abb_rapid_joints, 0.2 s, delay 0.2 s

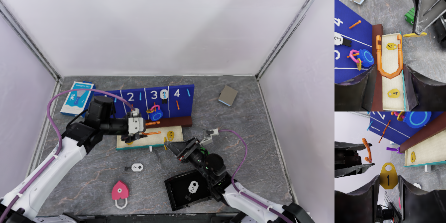R joints 35 77 20 51 -5 72, 285 -46 172, 76 64 -10, 11 -28 -95, 33. L joints -22 89 72 -27 48 51, 331 50 212, 16 -87 -46, -97 -6 -23, 46. Camera 56 -23 877, 47 -2 -88, -2 -100 1
T_ROB_R: MoveAbsJ [34.5,77.0,20.0,50.8,-5.2,71.7], vmax, fine, tool0;
T_ROB_R: g_MoveTo 33.1;
T_ROB_L: MoveAbsJ [-22.3,88.8,72.0,-27.4,48.3,51.0], vmax, fine, tool0;
T_ROB_L: g_MoveTo 46.2;

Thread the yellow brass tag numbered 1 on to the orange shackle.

T_ROB_R: MoveAbsJ [34.8,77.5,21.4,56.8,-3.3,71.2], vmax, fine, tool0;
T_ROB_R: g_MoveTo 0.0;
T_ROB_L: MoveAbsJ [-22.8,89.9,73.2,-28.0,47.9,52.1], vmax, fine, tool0;
T_ROB_L: g_MoveTo 0.0;
